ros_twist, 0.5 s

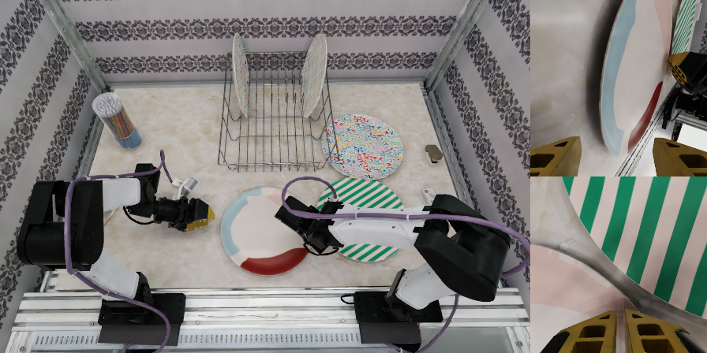R 197 -114 20, 39 -4 -92, -67 -70 -25, 3. L 215 163 54, -2 -85 -53, -1 -53 85, 43. Camera -111 1 849, 50 1 -87, -1 -100 -1

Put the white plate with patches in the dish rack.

right_twist: {linear: {x: -0.010, y: -0.010, z: -0.016}, angular: {x: -0.04, y: 0.06, z: 0.02}}
right_gripper: {position: 0.002}
left_twist: {linear: {x: 0.013, y: -0.079, z: -0.016}, angular: {x: -0.07, y: -0.01, z: 0.08}}
left_gripper: {position: 0.044}
